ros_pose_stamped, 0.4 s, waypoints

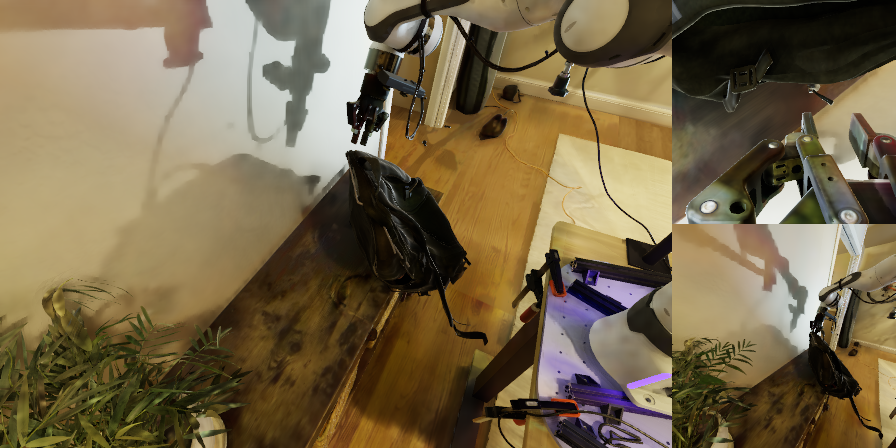R 665 -266 263, 5 51 -86, 50 73 46, 30. Camera 369 430 782, 31 -58 -76, -88 -47 0
pose: {position: {x: 0.6645, y: -0.2661, z: 0.2632}, orientation: {x: -0.257, y: -0.929, z: -0.261, w: 0.045}}
gripper: {position: 0.0299}

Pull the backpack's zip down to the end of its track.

pose: {position: {x: 0.6649, y: -0.2657, z: 0.2613}, orientation: {x: -0.258, y: -0.928, z: -0.264, w: 0.047}}
gripper: {position: 0.0298}
